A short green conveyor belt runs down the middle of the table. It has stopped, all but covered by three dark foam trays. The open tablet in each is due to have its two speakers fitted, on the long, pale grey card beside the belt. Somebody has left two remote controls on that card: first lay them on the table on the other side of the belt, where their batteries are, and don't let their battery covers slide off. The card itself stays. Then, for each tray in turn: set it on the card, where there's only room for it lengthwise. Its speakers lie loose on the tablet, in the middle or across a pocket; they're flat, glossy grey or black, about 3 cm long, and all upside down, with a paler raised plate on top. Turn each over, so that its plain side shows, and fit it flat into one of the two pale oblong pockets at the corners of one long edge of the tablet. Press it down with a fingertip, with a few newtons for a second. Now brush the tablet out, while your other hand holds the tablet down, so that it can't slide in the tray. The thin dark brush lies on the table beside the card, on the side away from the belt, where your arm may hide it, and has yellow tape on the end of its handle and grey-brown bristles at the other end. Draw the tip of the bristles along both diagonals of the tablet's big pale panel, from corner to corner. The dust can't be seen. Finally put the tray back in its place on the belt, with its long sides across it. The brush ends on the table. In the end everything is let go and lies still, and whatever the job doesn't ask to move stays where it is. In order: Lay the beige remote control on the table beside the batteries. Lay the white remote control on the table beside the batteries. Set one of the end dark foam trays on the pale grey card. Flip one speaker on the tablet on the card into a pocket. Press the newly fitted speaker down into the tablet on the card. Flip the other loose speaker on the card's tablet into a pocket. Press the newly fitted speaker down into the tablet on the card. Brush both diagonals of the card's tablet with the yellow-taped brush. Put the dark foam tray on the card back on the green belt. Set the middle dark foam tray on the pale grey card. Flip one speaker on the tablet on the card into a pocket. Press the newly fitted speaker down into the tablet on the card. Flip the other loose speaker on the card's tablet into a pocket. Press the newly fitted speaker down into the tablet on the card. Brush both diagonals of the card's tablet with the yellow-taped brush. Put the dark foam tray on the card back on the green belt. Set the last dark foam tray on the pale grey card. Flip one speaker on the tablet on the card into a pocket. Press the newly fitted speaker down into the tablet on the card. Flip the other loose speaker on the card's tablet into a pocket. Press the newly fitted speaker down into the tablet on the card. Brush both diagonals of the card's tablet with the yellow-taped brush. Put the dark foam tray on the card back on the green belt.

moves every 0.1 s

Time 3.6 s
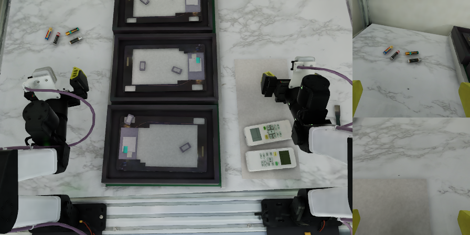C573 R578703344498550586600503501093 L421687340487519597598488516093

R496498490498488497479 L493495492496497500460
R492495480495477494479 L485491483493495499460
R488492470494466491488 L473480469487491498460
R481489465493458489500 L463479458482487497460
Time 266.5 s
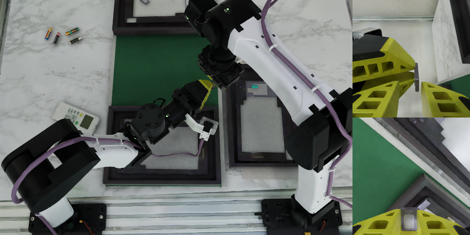C573 R526679325501600498564498423015 L523675324577502564498600499020

R499495502
R499495502
R500496501
R500497501
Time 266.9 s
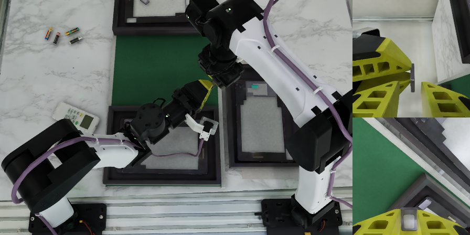C573 R526678325500600499564499423015 L523675324577502564498600499020

hold
hold
hold
hold
L500500500500500499480
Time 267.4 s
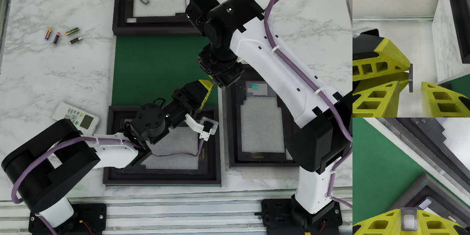C573 R526678325500600499564500423015 L523675324577502564498600499013

L500500500500500499480
L500500500500500499494
hold
hold
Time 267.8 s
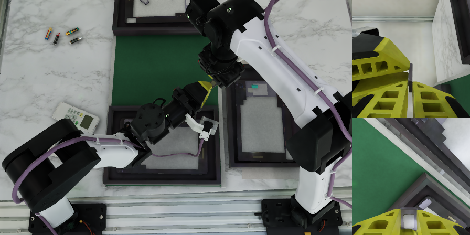C573 R526678325500600500564500423015 L523676324577502564499600498003

hold
hold
hold
hold
hold
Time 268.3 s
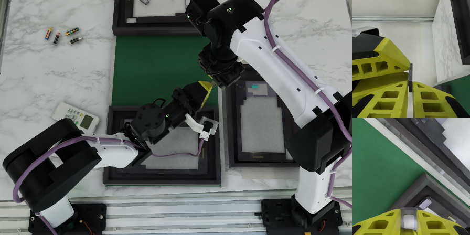C573 R526678325500600500564500423015 L523676324576501564500600498003

R499500500499500500521
R499500500499500500521
R499500500499500500514
R500502499
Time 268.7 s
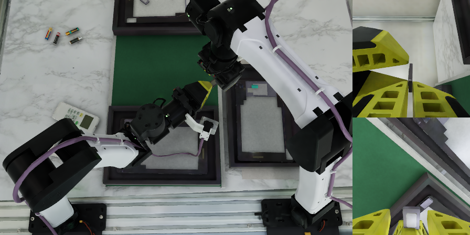C573 R526677326499600501564501423035 L523675324576501564500600499003

R501503498
R501503498
R501503498 L499501500488500491498
R501503498 L500501500477500482498
R501503499 L500501500465500472498
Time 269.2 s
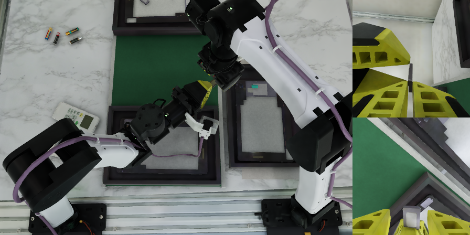C573 R526677326499600500564501423035 L523675324576501565508599489003

R501503499 L500501500457500466498
R500502499 L499501500450500460498
R499503499 L500501500445501456498
R499503500 L500501500439501451498
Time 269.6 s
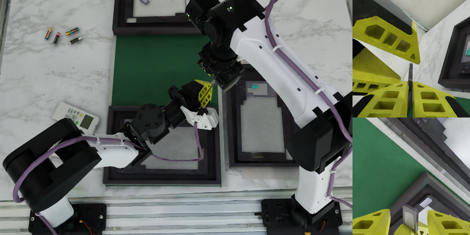C573 R526677325499600500564500423035 L523676324576501565542576450003

R500503500 L500501499435501448498
L500501499431501445498
L500501499428501443498
L500501499428501442498
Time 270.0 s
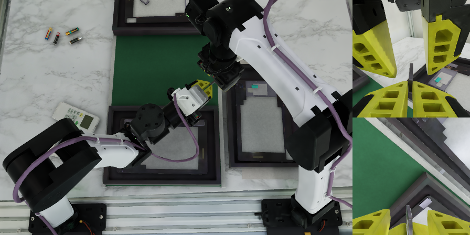C573 R526677325500600499564499423035 L523676324576502565564516425003

L500501499428501442498
L500501499431501444498
L500501500434501447498
L500501500439501451498
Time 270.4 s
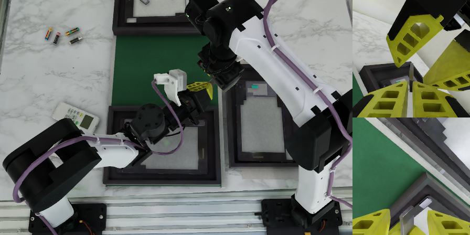C573 R526677325500600499564499423035 L523677324577503564548430447003

L500501500443501455498
L500501500448501459498
L500501500452500462498
L500501500465500473498
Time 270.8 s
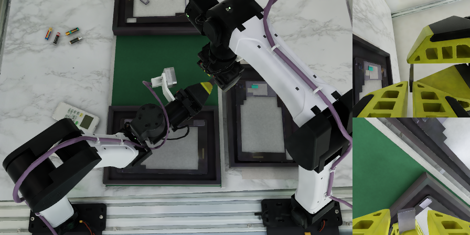C573 R526677325500600499564499423035 L524677323577503564514402488003

L500501500478500483498
L500501500488500491498
L500501500493500496498
L500501500496500498498
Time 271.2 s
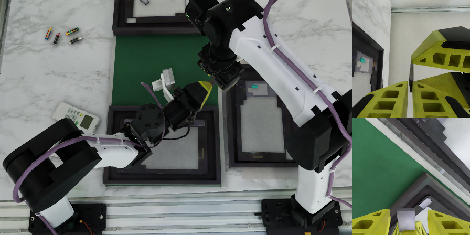C573 R526677325500600499564499423035 L524677323577503564503400501003

L500501500497500499498
hold
hold
hold
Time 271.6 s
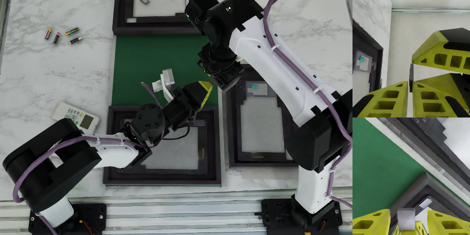C573 R526677325500600499564499423035 L524677323577503564502400503003

hold
hold
hold
R500499501
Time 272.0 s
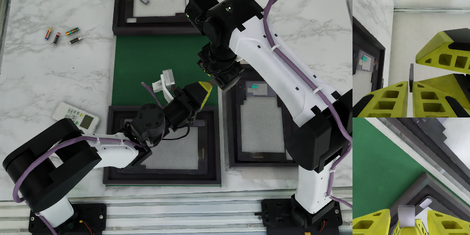C573 R526677325500600499564499423035 L524678323577504564503400504003

R499499502 L499498500
R499499502 L500497500
L500497500
L500497500
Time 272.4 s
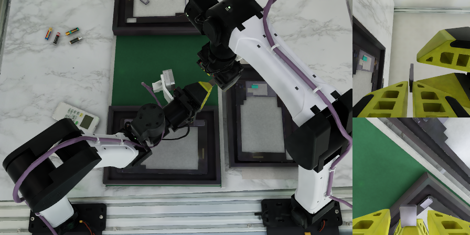C573 R526677326499600499564500423035 L524678323577505564503400504003

L500497500
L500497500
L500497500
L500497500
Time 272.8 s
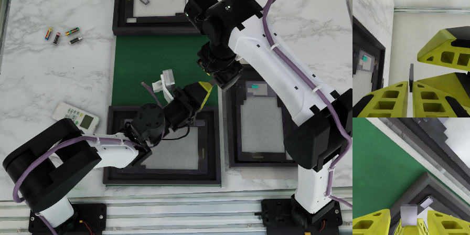C573 R526677326500600499564499423035 L524678323577504564503400503003

L500498500
L500498500
L500498500
L500498500
L500498500
L500498500
L500498500
L500498500
L500498500
L500498500
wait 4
R500501500
R500503499
R500503499
R500503500
R500503500
R500503500
R500503500
R501503500
R500503500
R500502500
hold
hold
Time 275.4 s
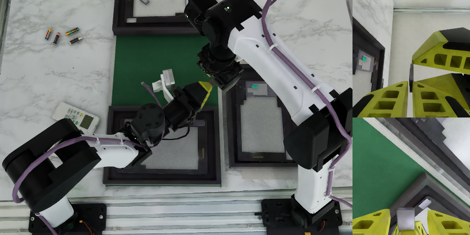C573 R526678325500600498564498423035 L524677323577504564503400503003

R499499502
R499499501
hold
hold
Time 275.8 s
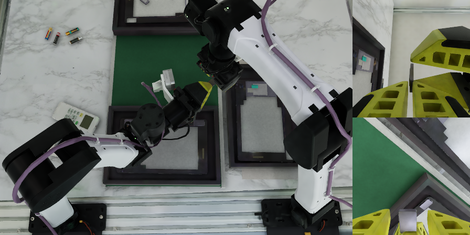C573 R526678326500600498564499423035 L524677323577504564503400503003

R500498500
R500498500
R500498500
R500498500
R500498500
R500498500
R500498500
R500498500
R500498500
R500498500
R500498500
R500497500
R500496500
R500497500
R500497500
R500497500
R500497500
R500497500
R501497500
R501498499
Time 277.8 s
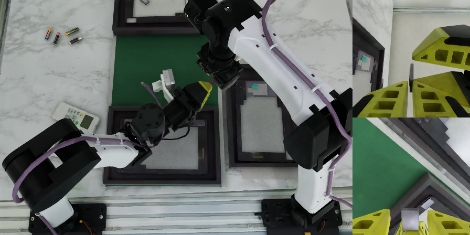C573 R525678326499600499564500423035 L524677323577504564503400503003

hold
R501499498
R501499499
R501500499
hold
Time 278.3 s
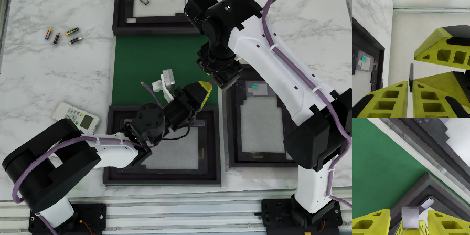C573 R525678326499600499564500423035 L524677323577504564503400503003

hold
hold
R501501499500500500474
R501501499500500500474
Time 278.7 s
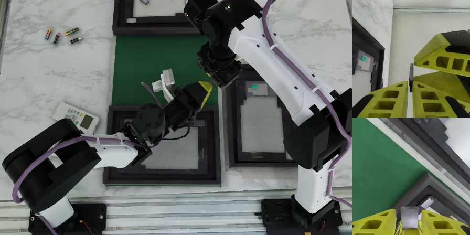C573 R526678326500600499564500423020 L524677323577504564503400503003

R501501499500500500486
R500501500500500500495
R500501499500500500495
R500501499500500500495
R501501500500500500504
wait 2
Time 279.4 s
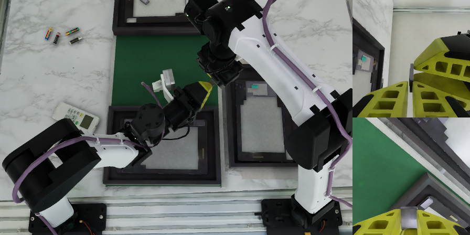C573 R526678326500600499564500423015 L524677323577504564503400503003

hold
L500500500500500500518
L499500500500500500518
L500500500500500500513
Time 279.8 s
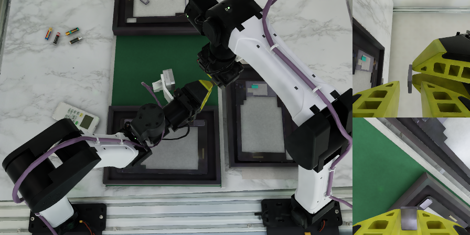C573 R526678326500600499564499423015 L524677323577504563503400503019

hold
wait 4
R510500507 L493499495
R521500514501499500500 L487497489
R539506501504490497500 L480497484
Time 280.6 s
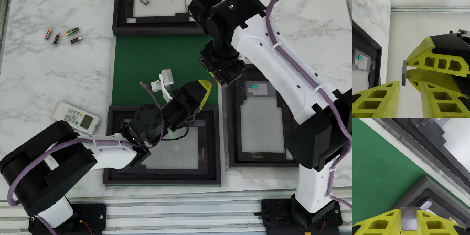C573 R529678327500600498564499423015 L522675322577502563501400502020

R552512485506482494500 L475501480
R556514466510473491500 L474504480
R551510465515468492500 L474508480497500502500
R549512467517465492500 L477509483497500502500
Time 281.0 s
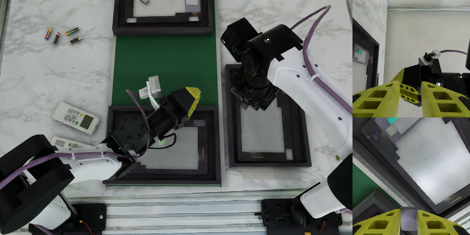C573 R548683311507600502579496438015 L515671316577500563500400501020

R548515470517465491500 L480510486497500502500
R548517471516464490500 L487513491496500503500
R550517471516465489500 L491515495496500503500
R549517471515466488500 L494516498496500503500
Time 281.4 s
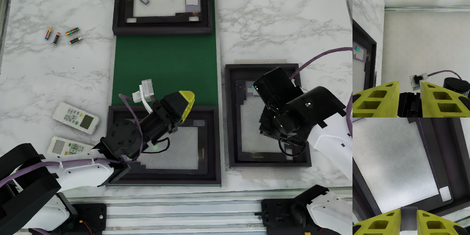C573 R565690294511598517594496466015 L513669314577498563498400500020

R547518472515467488500 L495519498496500504500
R534522484511474489500 L495519498495500504500
R522527494508480491500 L495519498495500504500
R510526506505487493500 L496516499496500503500
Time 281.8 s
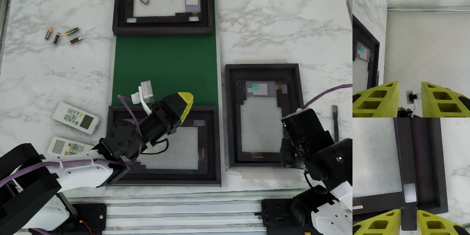C573 R576698284512595528599491488015 L511671313577500564500400501020

R504524511505492495500 L498512499497500503500
R500512515506495497500 L499509499497500502500
R499503516507497499500 L500508499
R499498515506498499500 L500506499
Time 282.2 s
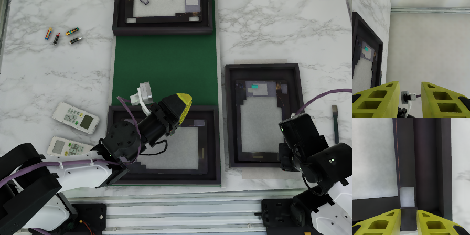C573 R577703284513595528599489492015 L511673313577502564501400502020

R500498513505499499500 L501504500
R501499511504499498500 L501503500
R501499510504499498500
R501499509503500498500
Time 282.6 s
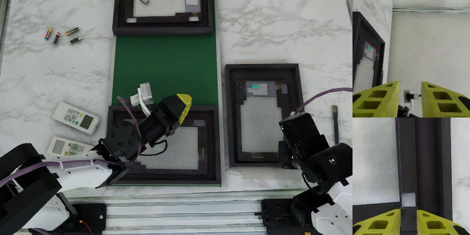C573 R577702286513594532599489493015 L511673313577504564502400504020

R501500506
R501500503
hold
hold
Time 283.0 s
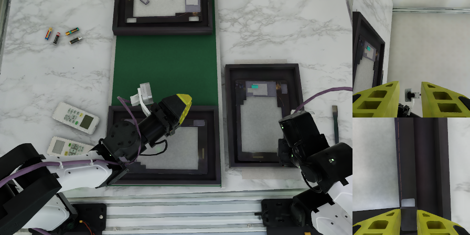C573 R577702288513593534599488493015 L511673313577504564502400504020

R500502499
hold
hold
hold
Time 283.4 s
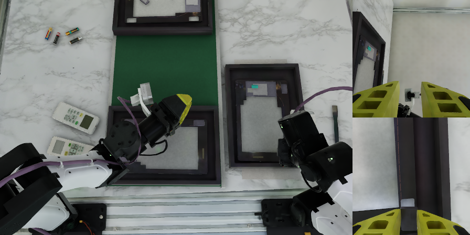C573 R577702288514593533599488493015 L511674313577504564502400504020

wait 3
R502504501501500500509
R503507502
R503508502
R502506504503500500500
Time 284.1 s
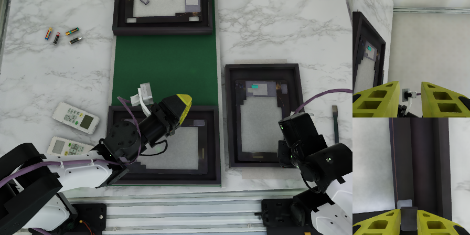C573 R578705287515593532599487492016 L511674313577504564502400504020

R501505505503500500500
R501505505
R501504505
R500505504
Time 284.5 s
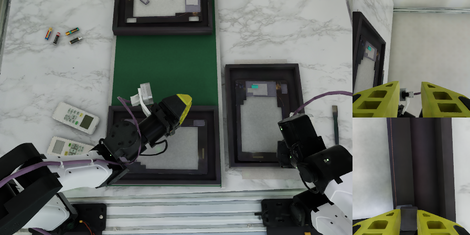C573 R578707288515593533599487491016 L511674313577504564502400504020

R500503503
R500502502
R500501502
R500501502
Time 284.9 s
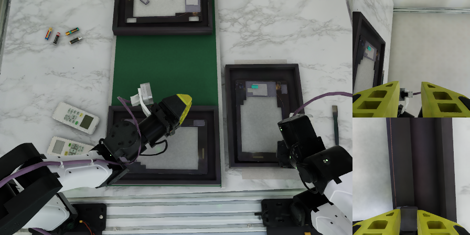C573 R578708288515593534599487491016 L511674313577504564502400504020

R500500502
R500500502
R500500502
R500500502
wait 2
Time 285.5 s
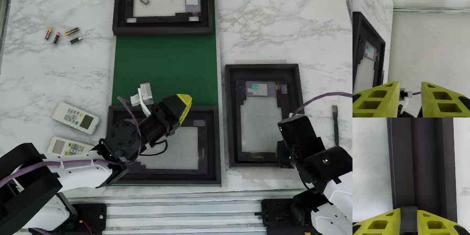C573 R578708288515593534599487492016 L511674313577504564502400504020

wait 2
R498499500
R496499498
R494499497
R493499496
R495500494
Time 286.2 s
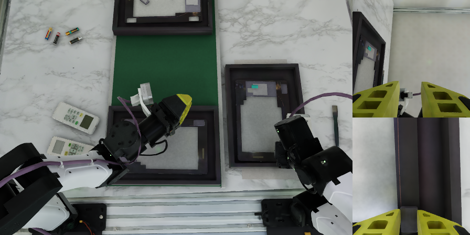C573 R577708288515592536599487494016 L511674313577504564502400504020

R498500493
R498500491499503501500
R498501489498502501500
R498501489498502502500
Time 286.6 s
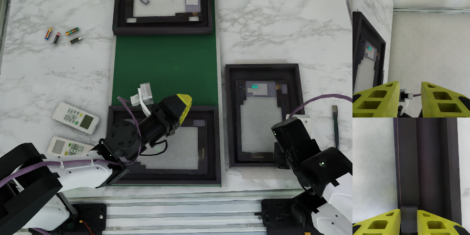C573 R577708288516591537599486493016 L511674313577504564502400504020

R499501489497502502500
R499501489496502502500
R499502489496501501500
R499502489496501501500
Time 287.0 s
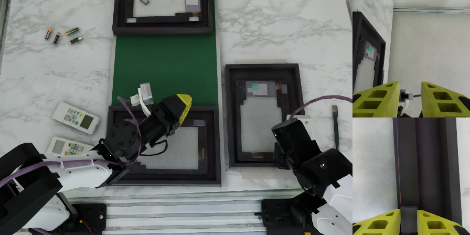C573 R577708288516591538599486492016 L511674313577504564502400504020

R499502489496501501500
R499502491496501501500
R499502492496501501500
R499501495
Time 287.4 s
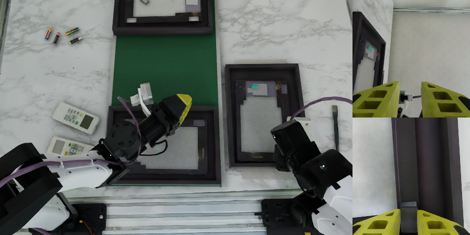C573 R577708287516592536599487491016 L511674313577504564502400504020

R499500497
R499500498
R499500498
R499499498
R499499498
R499499498
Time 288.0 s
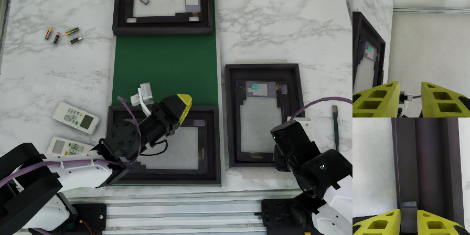C573 R577708286515592536599487491016 L511674313577504564502400504020

hold
R500499499499499500514
R500499500500499500506
R500499502
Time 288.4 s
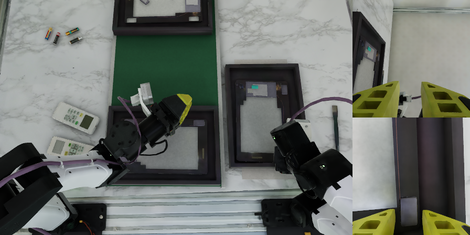C573 R576709284515593533599488492024 L511674313577504564502400504020

R500498506
R501498506
R501498506
R501498506
R501498505
R501499504
R501494504499500501511
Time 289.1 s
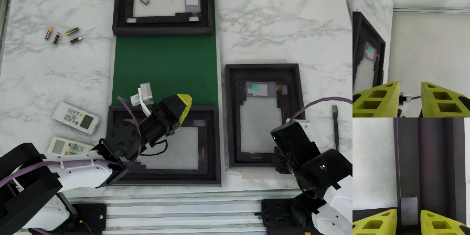C573 R576709284514593533599487492024 L511674313577504564502400504020

R502490504496500502511
R502491502487499507506
R501496497478496511500
R499503491472493513500
